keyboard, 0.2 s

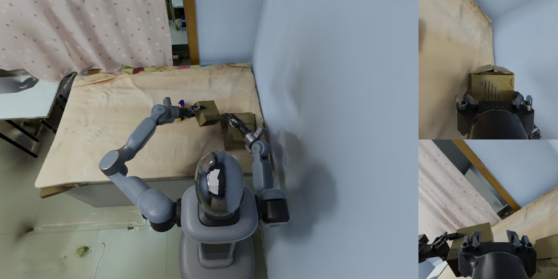R 106 1081 779, -54 7 84, 65 67 37, 58. L -58 1090 812, 76 50 41, 56 -83 -1, 79. Camera 1300, -1 87 49, 100 1 0

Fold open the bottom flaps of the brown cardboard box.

R> x1 L> d20 r5 w18 k7 q4 x13
